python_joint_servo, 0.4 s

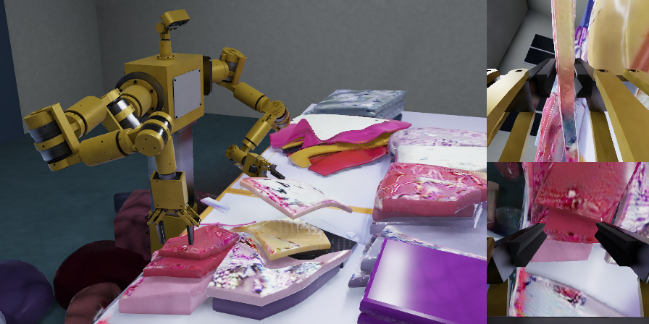R joints 32 -6 -12 -87 99 110 -92, 293 -613 181, -5 24 -97, 97 23 1, 69. L joints 21 90 52 -91 32 89 -61, 435 -92 180, 75 -66 0, -18 -21 -96, 21. Camera 903 -1735 877, -32 88 -34, 94 35 0
right.servo_j([0.552, -0.096, -0.210, -1.520, 1.734, 1.920, -1.613])
right.gripper.move(0.069)
left.servo_j([0.363, 1.577, 0.905, -1.593, 0.563, 1.555, -1.072])
left.gripper.move(0.021)

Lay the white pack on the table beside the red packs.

right.gripper.move(0.070)
left.servo_j([0.378, 1.510, 0.934, -1.627, 0.600, 1.597, -1.063])
left.gripper.move(0.000)
